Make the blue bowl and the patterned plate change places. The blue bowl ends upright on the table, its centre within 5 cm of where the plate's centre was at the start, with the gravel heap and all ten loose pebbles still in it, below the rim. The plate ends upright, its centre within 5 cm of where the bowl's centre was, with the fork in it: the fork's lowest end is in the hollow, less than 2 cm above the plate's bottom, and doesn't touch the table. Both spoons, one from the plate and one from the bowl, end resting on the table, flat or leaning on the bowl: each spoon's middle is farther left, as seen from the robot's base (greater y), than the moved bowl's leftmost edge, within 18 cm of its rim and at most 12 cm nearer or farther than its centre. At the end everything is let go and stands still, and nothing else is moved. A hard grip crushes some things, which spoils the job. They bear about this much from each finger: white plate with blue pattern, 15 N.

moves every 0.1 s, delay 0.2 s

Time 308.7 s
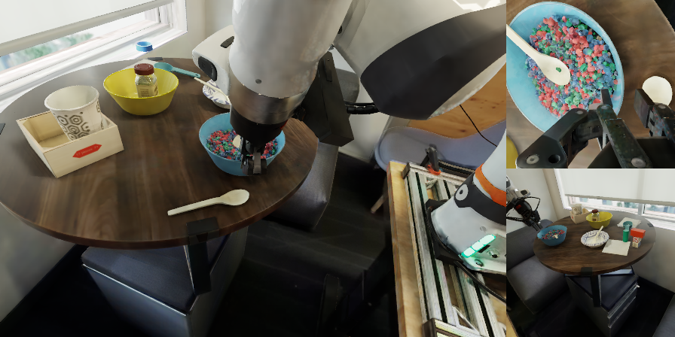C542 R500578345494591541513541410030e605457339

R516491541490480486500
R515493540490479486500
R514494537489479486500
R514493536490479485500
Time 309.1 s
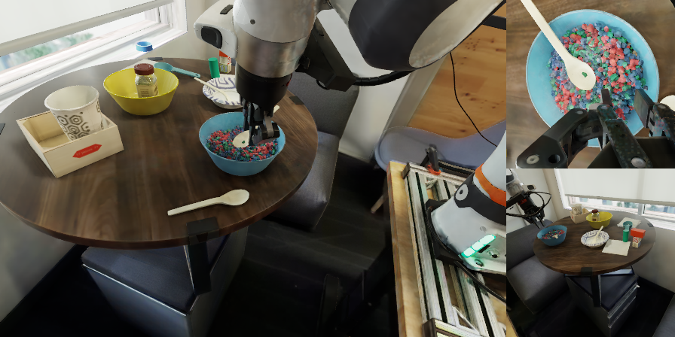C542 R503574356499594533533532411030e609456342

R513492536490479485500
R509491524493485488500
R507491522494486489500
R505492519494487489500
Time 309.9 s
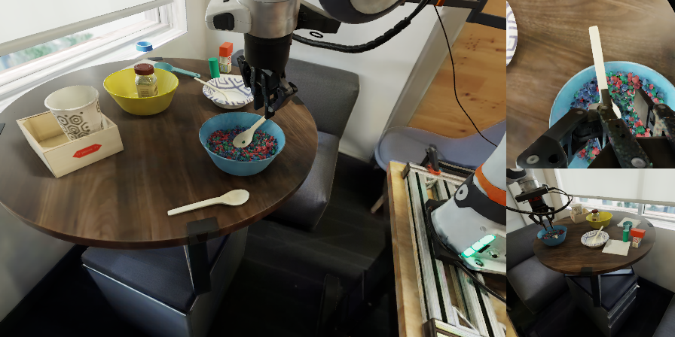C542 R509572374511596524564512424030e609456345

R500496511496493492500
R501496511496494493500
R500495510496495493500
R500496507496496494500
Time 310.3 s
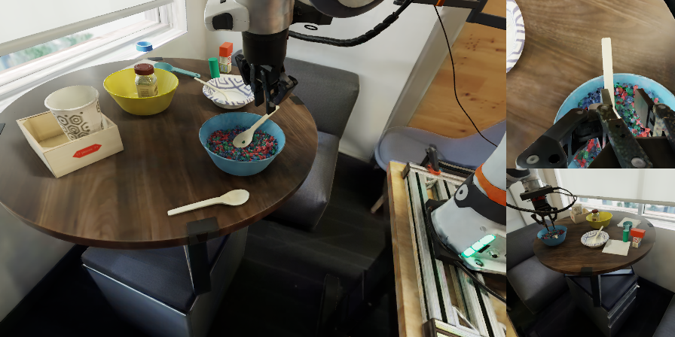C542 R510572378514596524570508429030e607457346

R500496507496496494500
R500496507496496494500
R500496506496497495500
R499496503497498496500
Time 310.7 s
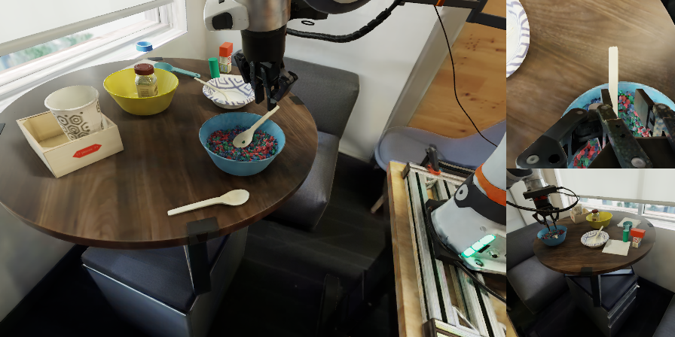C542 R510572381517596524573504431030e606457346

R499496501497498497500
R499496500497499497500
R499496500497499497500
R499496500497499497500
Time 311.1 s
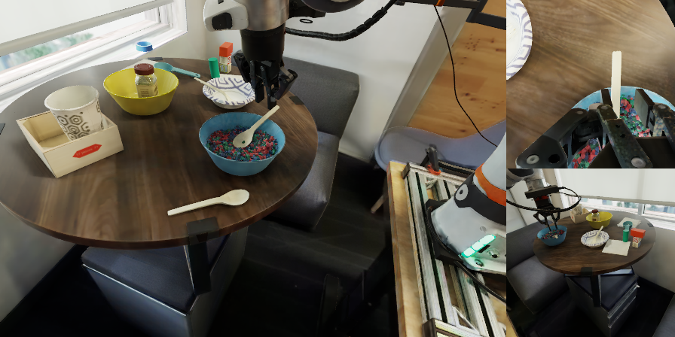C542 R510572382518595524574503433030e605457346

R498497500497499498500
R499498500
hold
hold
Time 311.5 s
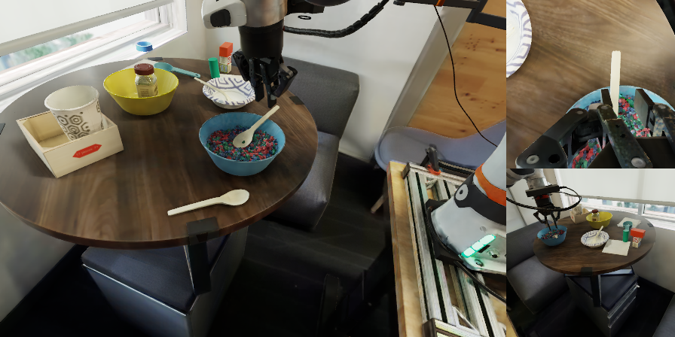C542 R510571382519596522575500433030e605458347

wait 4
R503501503
R505501505
R512504513
R518507519
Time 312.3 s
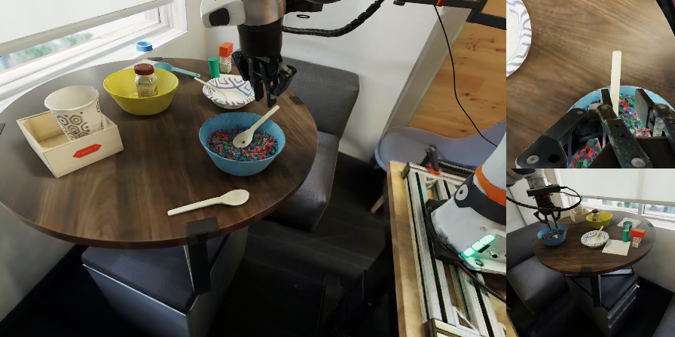C542 R510571382520596521575499433030e604458347

R521512520
R520516518
R513520511501498502500
R508522506502498503500
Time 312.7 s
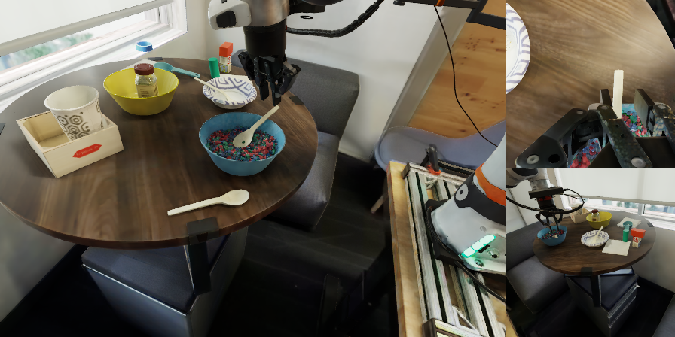C542 R514573387522595520574497432030e604458348

R504520503502497503500
R501517502503497503500
R500512503503498503500
R500508504503498503500
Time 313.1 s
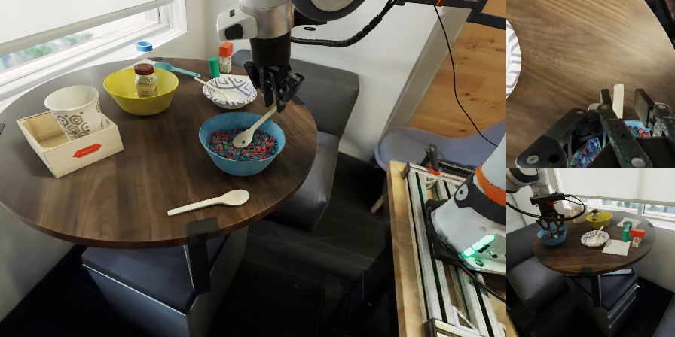C542 R517578389523596519574496432030e604458348

R500505504503498503500
R500504504503498503500
R500504504503498503500
R500504504503499503500
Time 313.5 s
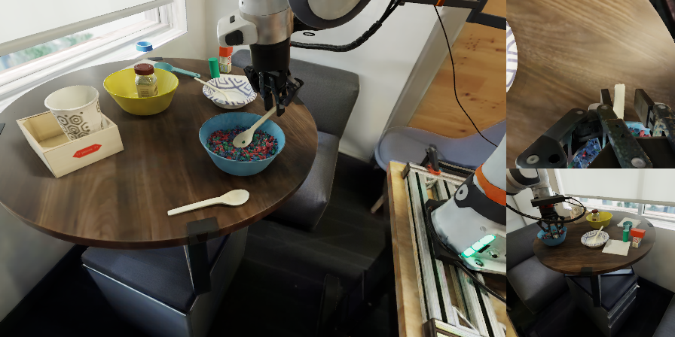C542 R517580388522596519574496433030e603458348

R501503503503499502470
R502501502502500501470
R501499501501501501473
R501497500501501501483
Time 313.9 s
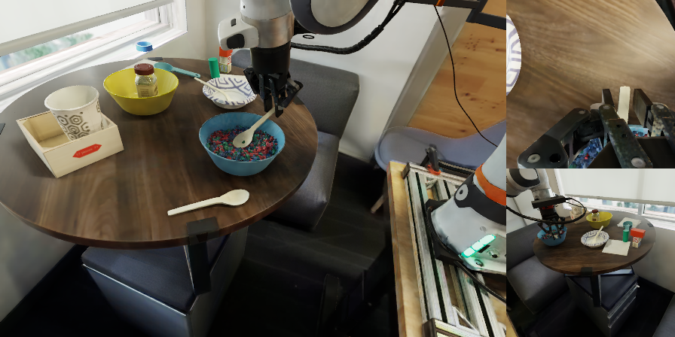C542 R516581389521596521576498434022e604458348

R501497500501501501491
R501497499500501501491
R501498499500501500491
hold
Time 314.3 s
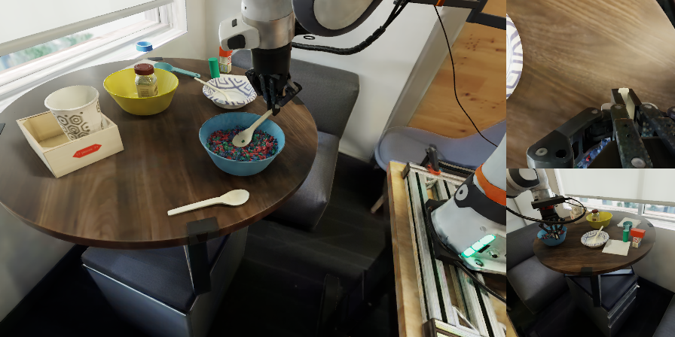C542 R516581390520595522575500434009e604458348

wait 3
R500496499497500502491
R500491499495500504491
R499482498490500508491
R499474497486499512491
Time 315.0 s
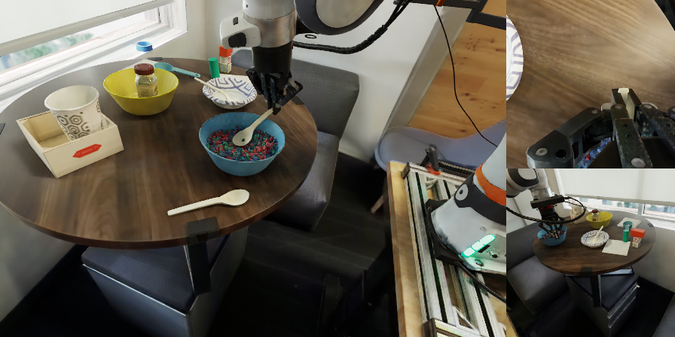C542 R517580390519596522575500433009e605458348

R500475497486498511491
R501478497488498510491
R501487496491497507491
R499495494494497504491
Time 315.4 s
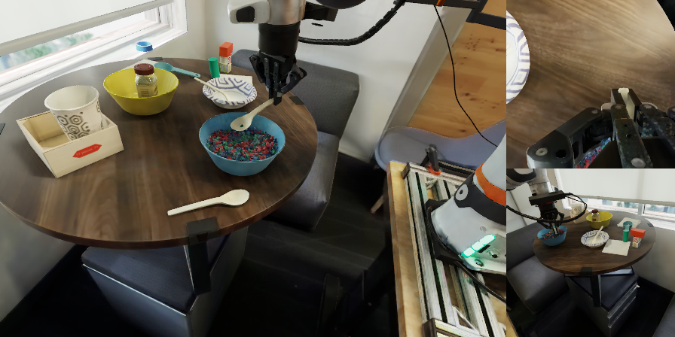C542 R516574390511599513573500432009e611456348

R498500495496497502491
R497502495497497502491
R496502496497497502491
R496502496497497502491
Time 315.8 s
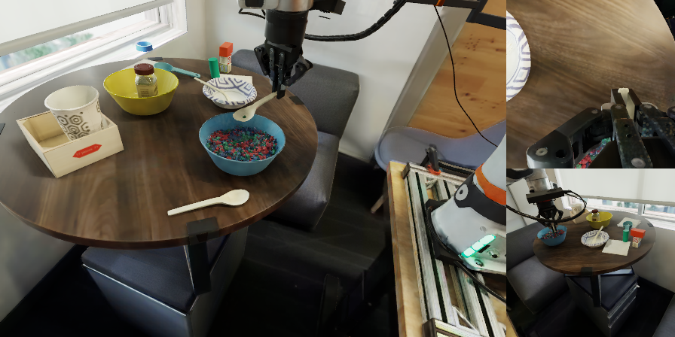C542 R517571390508599509573501432009e615456348

R497501497497498501491
R498500499
hold
hold
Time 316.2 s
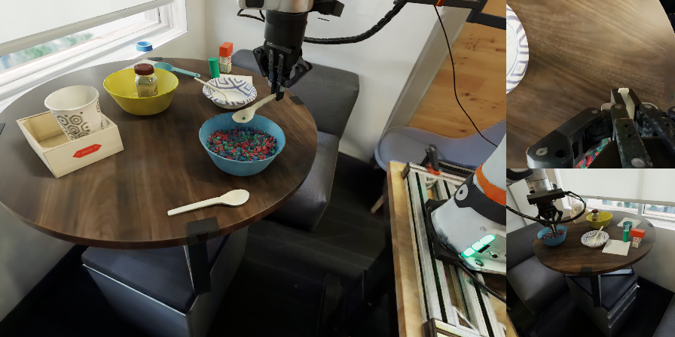C542 R516571389506600507575500433009e615456348

hold
hold
hold
hold
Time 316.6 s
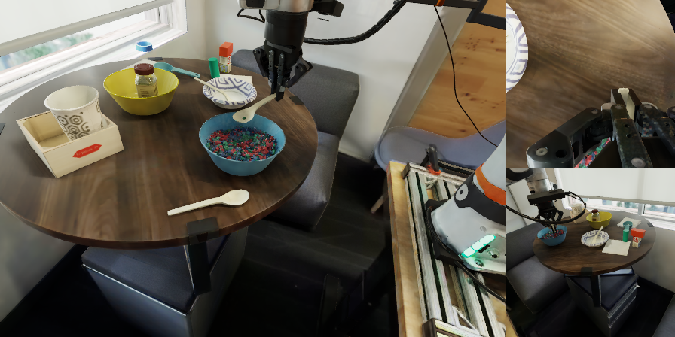C542 R516571389506600506575500434009e615456348

R496500496
R492500492500501500491
R483501481499503501491
R474501470498504502491
R476502474499504501491
R473503470499506501491
R470505468499507501491
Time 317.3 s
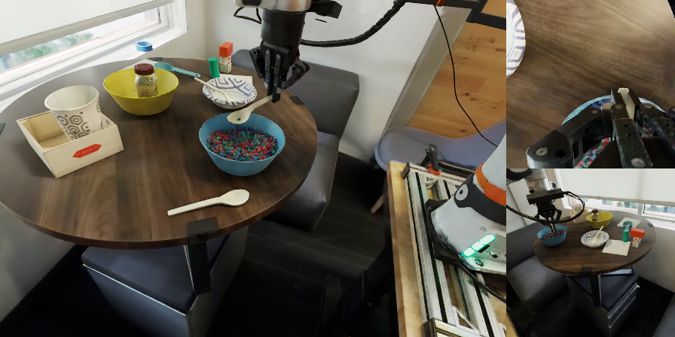C542 R513571384504600504575500433009e614456348

R468505466499508501491
R465505463499508501491
R464505462499508501491
R465505463499508501491
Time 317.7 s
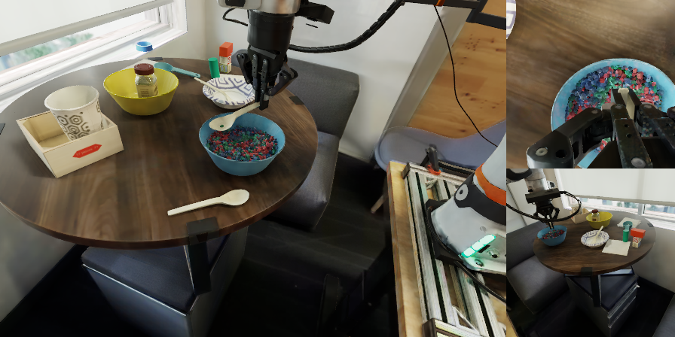C542 R506571375502600502572500430009e611456347

R465505462499508501491
R464506462498508501491
R465506463498508501491
R465506462498508501491
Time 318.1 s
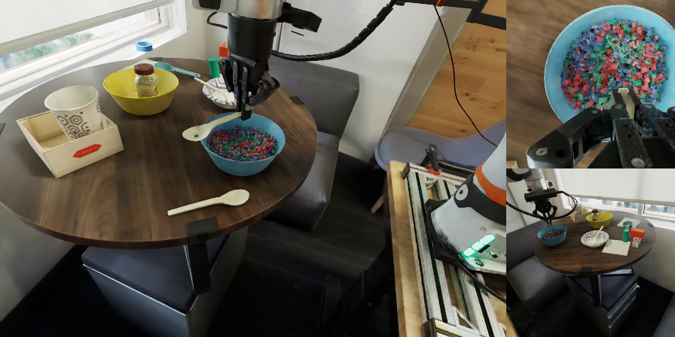C542 R497572365499600500568500427009e606457346

R464506461499508501491
R466506462499508501491
R466513462499508501491
R467520462499508501491
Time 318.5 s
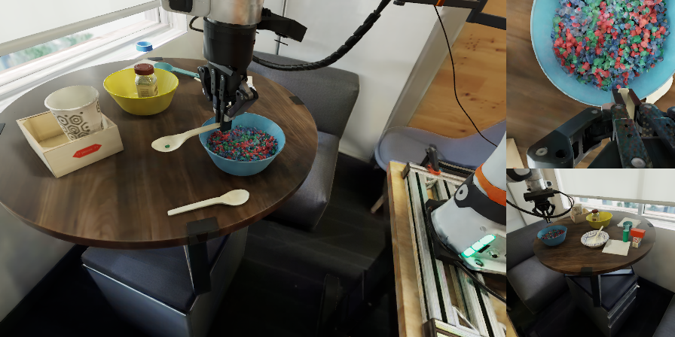C542 R488572354497600497564500423009e600459345

R474520471499507500491
R480530478499506500491
R485537484500505499491
R490533489500504499491
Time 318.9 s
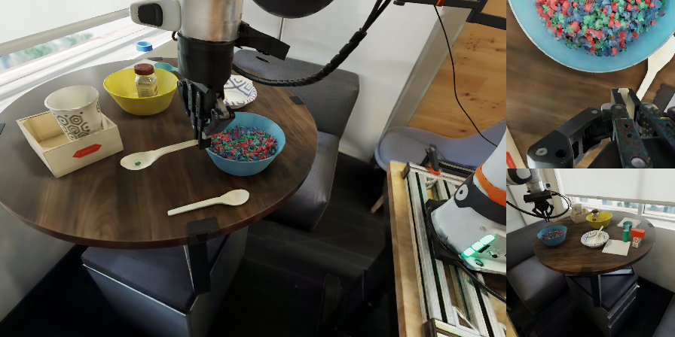C542 R481576345494600496561500421009e594461344

R493533491500503499491
R494530492500503499491
R496527492
R497524492
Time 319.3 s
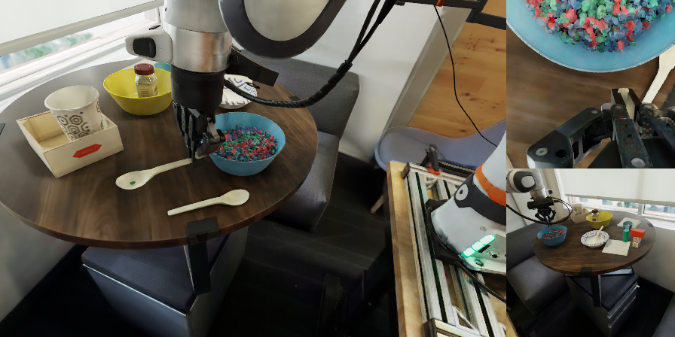C542 R478585344494600496560500420009e588464343

R498521492
R499518492
R500516492
R500515492
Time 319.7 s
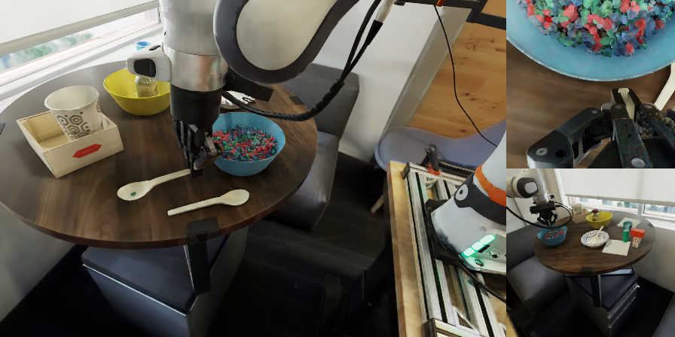C542 R477591344494600496559500419009e584466344

R501512492
R501513492
R501513492
R501512492
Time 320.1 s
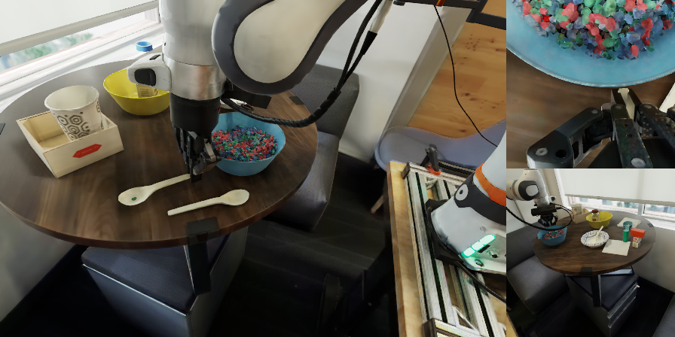C542 R477594344494600496559500419009e583467344

R502510492
R502508492
R502506492
R502505492
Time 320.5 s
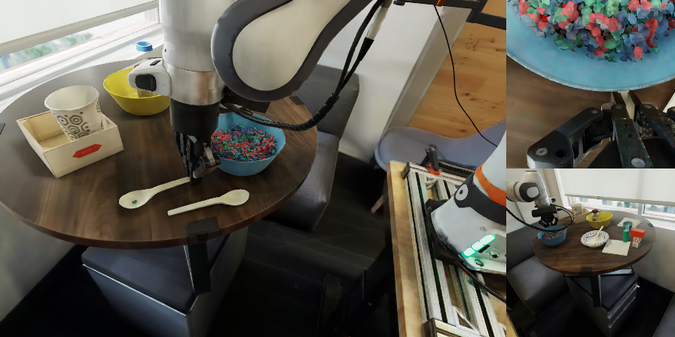C542 R477595344494600496559500419009e582468344

R502505492
R502505493
R502504495
R501503498
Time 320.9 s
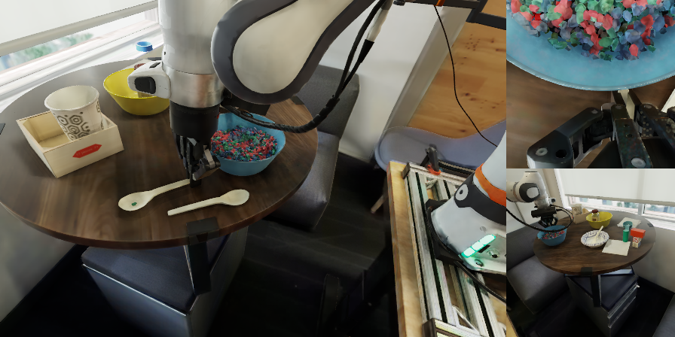C542 R477596343495600495558499419009e581468344

hold
hold
R501499502
R501499502
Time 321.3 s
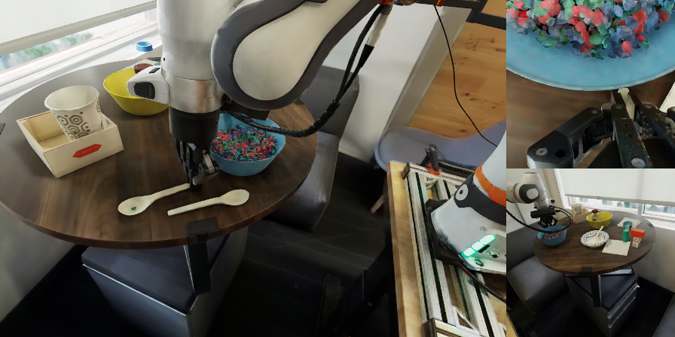C542 R477597342495600495557499418009e581468343

R501499502
R501499502
R501499502
R501499502
R501499502
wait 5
R500499500500500500515
R500499499500500500515
R500499499500500500515
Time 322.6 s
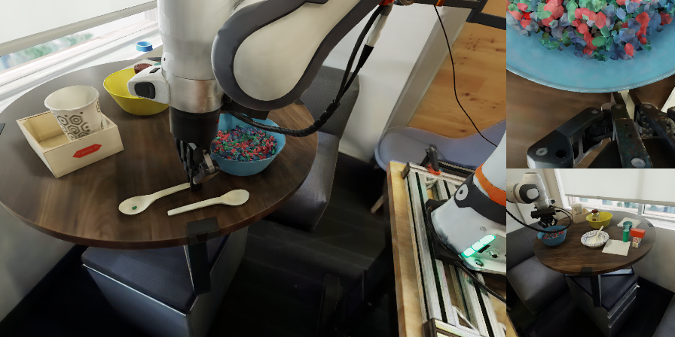C542 R477597342495600496557499418009e581468343

R500499500500500500506
hold
hold
hold
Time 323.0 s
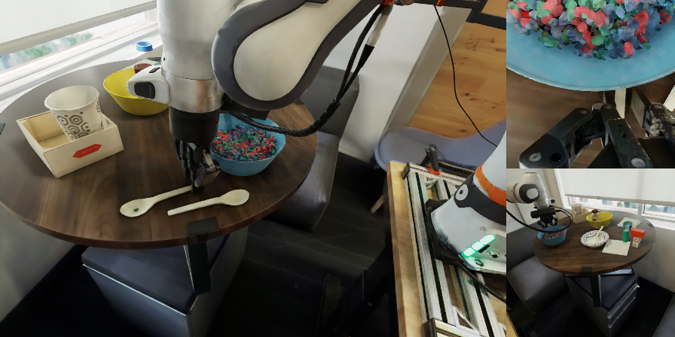C542 R477597342495600496558499418024e581468343

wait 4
R501495499
R501490499
R501475499
R502462499
R505449499500500499507
R507440498500500498507
R511437496500500498520
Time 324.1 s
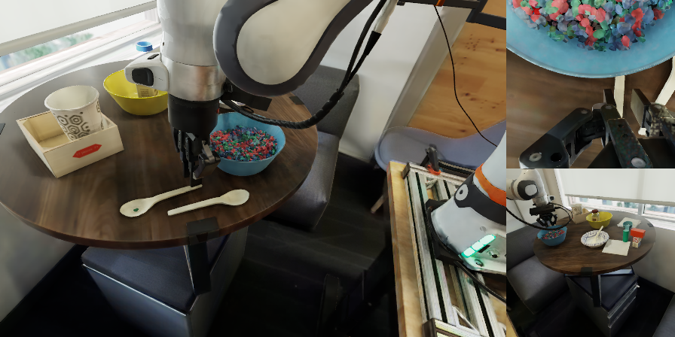C542 R477591342493600496558500418025e584466343

R514438494500500498514
R515446493500500498523
R514454493500500498514
R511468494500500498515
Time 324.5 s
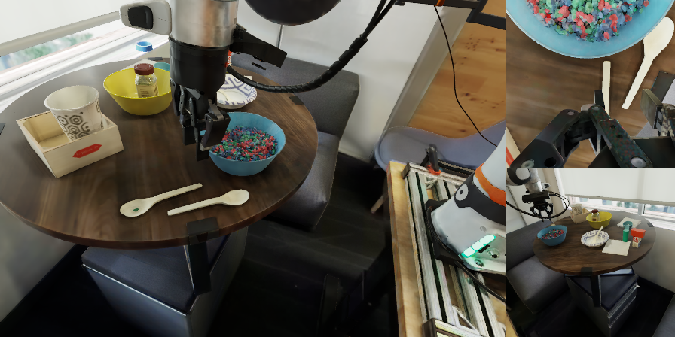C542 R480573341493600496558501418044e594461343

R508479496500500498508
R505490497
R503497497
R502500497
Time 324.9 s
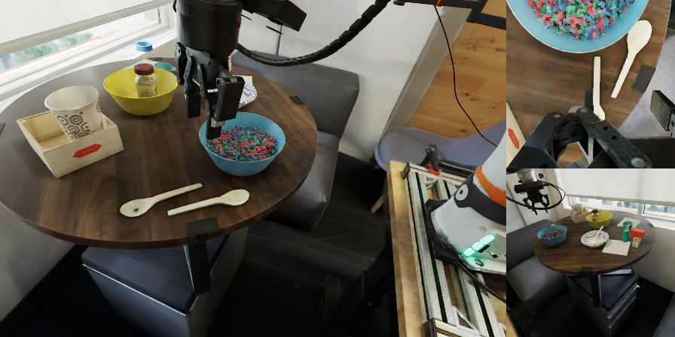C542 R482562340493600496558501418060e601459342

R502501497
R501500498
hold
R498499501
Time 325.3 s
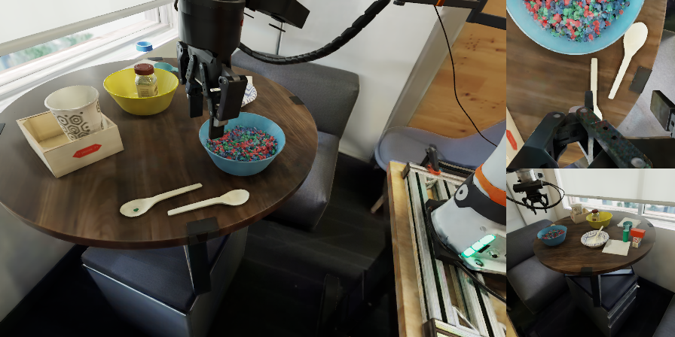C542 R484562340494600496558500418060e602458342

R497499502
R497499502
R497499502
R497500501
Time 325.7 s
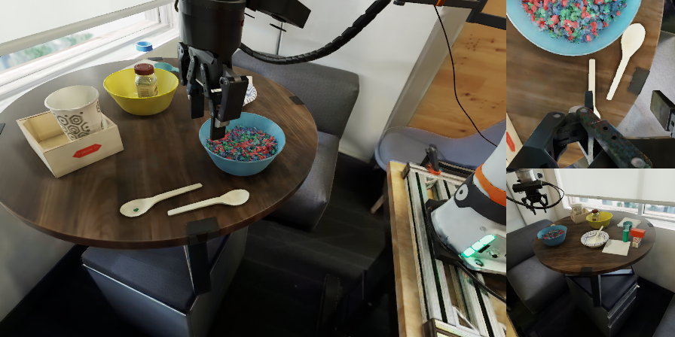C542 R484562339495600496558500418060e602458342

R498501500
R498502500
R499502500
hold
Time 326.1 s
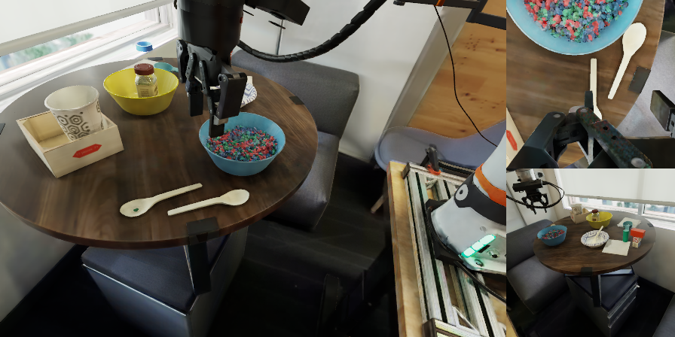C542 R483561340494600496558500418060e601458342

hold
hold
hold
hold
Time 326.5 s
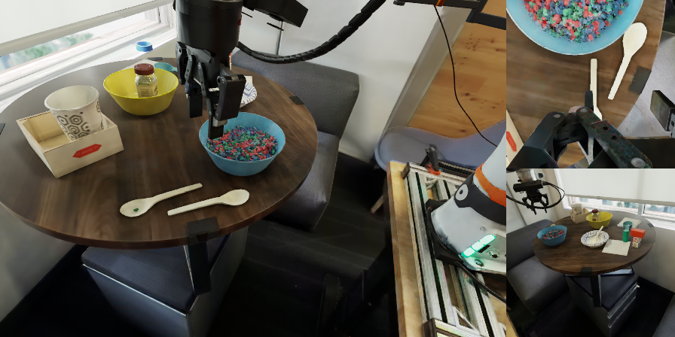C542 R483562340495600496558500418060e601459342

hold
hold
hold
hold
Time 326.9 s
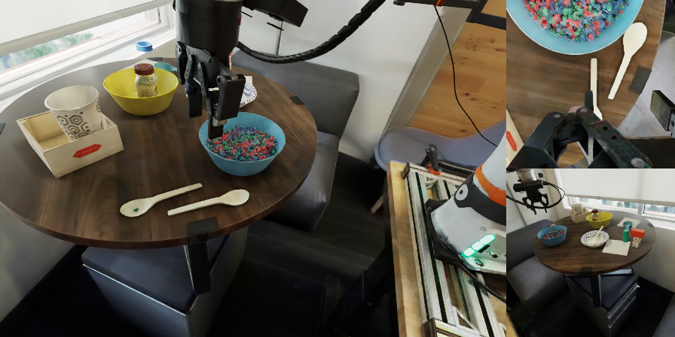C542 R483562340495600496558500418060e601459342

hold
hold
hold
hold
